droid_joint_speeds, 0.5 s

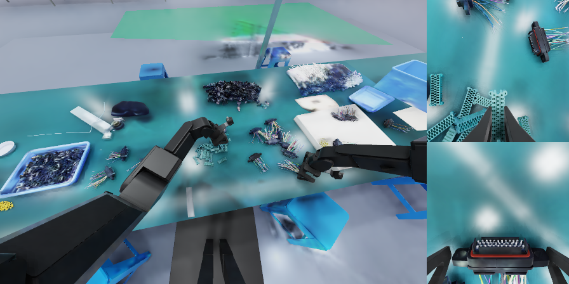R joints -57 61 115 -77 124 -16 -33, 403 -440 20, -2 -4 -100, -82 58 -1, 99. L joints 26 -5 -30 66 31 -45 -61, 535 -42 91, 4 -63 -77, -92 -32 21, 12. Torso joints 33. Base. Camera 219 25 628, 50 0 -87, 0 -100 0

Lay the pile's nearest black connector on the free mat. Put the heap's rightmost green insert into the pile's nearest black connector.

[0.01, -0.01, 0.00, 0.00, 0.00, 0.00, 0.00, 0.03, 0.00, 0.00, 0.00, 0.00, 0.00, 0.00, 0.00, 1.00, 0.000, 0.000, 0.000, 0.000]
